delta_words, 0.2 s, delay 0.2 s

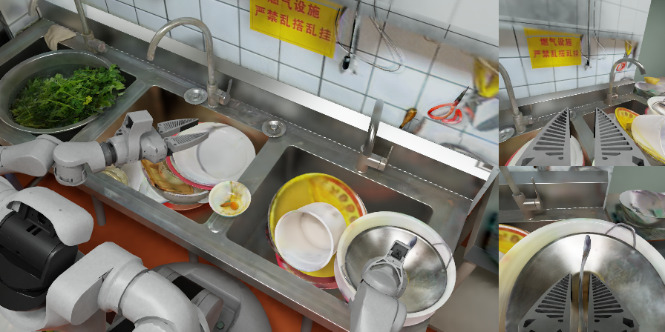R 379 1116 537, 39 74 54, 81 -1 -58, 31. L -127 910 826, 80 26 54, 56 -1 -83, 45. Camera 1418, 1 79 61, 100 -1 0

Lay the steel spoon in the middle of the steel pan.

R left 24 up 43 near 26 tipaway 2 ccw 1 tipright 1 open 1 L right 0 open 1
